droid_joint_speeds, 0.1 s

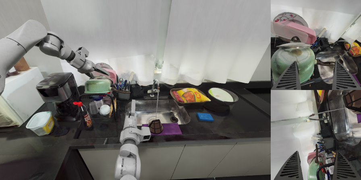R joints -61 4 -52 -101 86 53 -5, 565 36 423, 99 -3 -12, -11 19 -98, 119. L joints -29 49 54 -65 -94 72 8, 765 250 564, 57 -36 -74, -23 -93 28, 119. Base. Camera 60 25 894, 84 -2 -54, -3 -100 -1

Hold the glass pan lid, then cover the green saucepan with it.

[0.00, 0.00, 0.00, 0.00, 0.00, 0.00, 0.00, 0.01, 0.00, 0.00, 0.00, 0.00, 0.00, 0.00, 0.00, 0.01, 0.040, 0.028, 0.00]
